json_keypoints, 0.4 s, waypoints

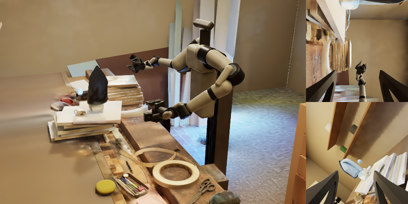R 265 -582 339, 85 40 33, 48 -36 -80, 49. L 367 121 272, 43 -90 0, 1 0 100, 59. Camera 905 1704 913, -32 -88 -34, -94 34 0
{"right": {"points": [161.9, -630.5, 299.9, 248.1, -569.6, 366.5, 280.9, -594.7, 311.6]}, "left": {"points": [315.8, 229.8, 271.6, 367.4, 121.5, 311.3, 366.9, 121.2, 232.1]}}

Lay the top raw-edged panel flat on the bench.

{"right": {"points": [59.8, -639.1, 261.1, 175.4, -622.6, 305.4, 182.6, -638.4, 238.5]}, "left": {"points": [315.9, 229.9, 271.6, 367.4, 121.5, 311.5, 366.9, 121.2, 231.9]}}
